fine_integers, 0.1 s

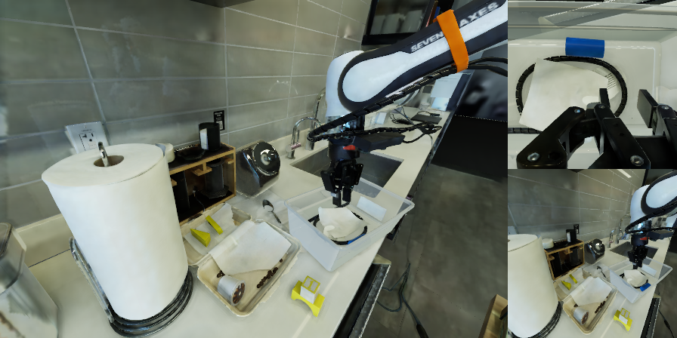R 455 61 142, -25 5 -97, 8 100 3, 36. Camera 235 512 453, 72 -52 -46, -58 -82 3
45477,6141,14169,-1063,-28861,-620,3567

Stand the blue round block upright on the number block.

43173,4195,13138,-1442,-28763,-453,3599
